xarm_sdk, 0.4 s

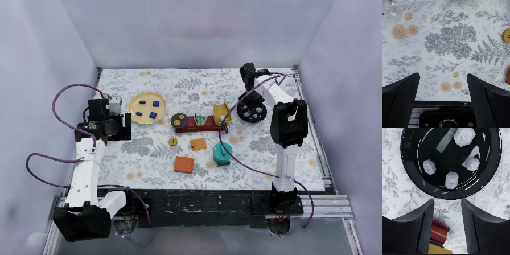R 441 -234 78, 23 -26 -94, -81 -59 -3, 38. L 244 318 193, 57 0 -82, 0 -100 0, 68. Camera -174 26 968, 50 1 -87, -1 -100 -2
right.set_servo_cartesian([441.4, -233.9, 77.8, -178.1, -20.3, -54.4])
right.set_gripper_position(350)
left.set_servo_cartesian([244.1, 317.8, 193.2, 179.8, -34.6, -0.1])
left.set_gripper_position(629)

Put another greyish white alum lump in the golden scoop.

right.set_servo_cartesian([441.8, -243.6, 56.7, -179.4, -21.8, -56.3])
right.set_gripper_position(349)
left.set_servo_cartesian([244.1, 317.8, 193.3, 179.8, -34.6, -0.1])
left.set_gripper_position(639)
